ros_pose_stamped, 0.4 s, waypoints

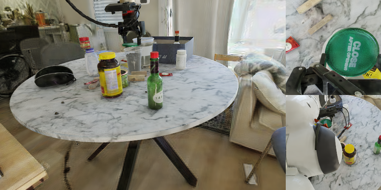R 718 -96 142, -3 0 -100, -3 100 0, 85. Camera 85 -659 280, 70 56 -44, 61 -79 -5
pose: {position: {x: 0.7181, y: -0.0958, z: 0.1423}, orientation: {x: 0.013, y: -1.000, z: 0.001, w: 0.014}}
gripper: {position: 0.0850}

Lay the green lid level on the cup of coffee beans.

pose: {position: {x: 0.7293, y: -0.0980, z: 0.1310}, orientation: {x: 0.017, y: -1.000, z: -0.001, w: 0.001}}
gripper: {position: 0.0446}
